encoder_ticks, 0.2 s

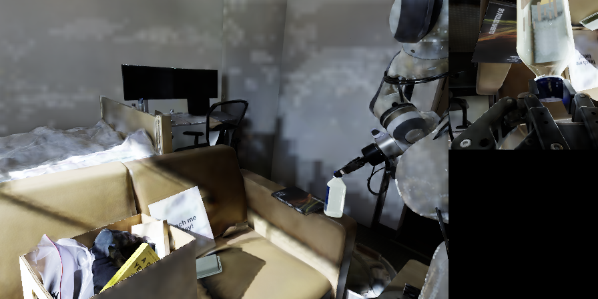R joints -50 28 -13 -114 68 122 -121, 423 -458 102, 67 28 -69, -28 95 12, 30. Camera 16 427 445, 76 -59 -28, -61 -79 2
1483,2372,1905,753,2821,3435,669,30

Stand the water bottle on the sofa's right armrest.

1474,2380,1907,761,2852,3447,639,0
